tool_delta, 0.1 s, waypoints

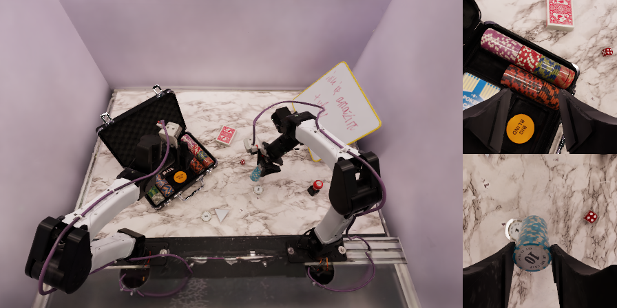R 125 777 402, -63 74 -22, -27 6 96, 40. L -154 760 453, 43 45 78, 90 -17 -39, 55. Camera 889, 2 86 51, 100 -2 0

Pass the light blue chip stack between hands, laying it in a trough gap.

R554522512497517496490 L490507496487504506501
